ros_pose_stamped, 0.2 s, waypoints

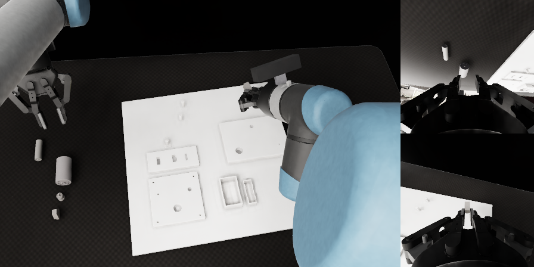R 645 -133 90, 65 27 -71, 38 -92 0, 11. L 577 308 104, -60 -19 -78, 32 -95 -1, 31. Camera 153 -8 760, 50 0 -87, -1 -100 0
right_pose: {position: {x: 0.6454, y: -0.1332, z: 0.0901}, orientation: {x: -0.907, y: -0.180, z: -0.374, w: 0.075}}
right_gripper: {position: 0.0114}
left_pose: {position: {x: 0.5771, y: 0.3085, z: 0.1039}, orientation: {x: 0.930, y: 0.152, z: -0.331, w: 0.050}}
left_gripper: {position: 0.0306}

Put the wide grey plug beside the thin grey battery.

right_pose: {position: {x: 0.6406, y: -0.1099, z: 0.1094}, orientation: {x: -0.905, y: -0.182, z: -0.378, w: 0.076}}
right_gripper: {position: 0.0005}
left_pose: {position: {x: 0.5771, y: 0.3086, z: 0.1038}, orientation: {x: 0.930, y: 0.152, z: -0.331, w: 0.050}}
left_gripper: {position: 0.0305}
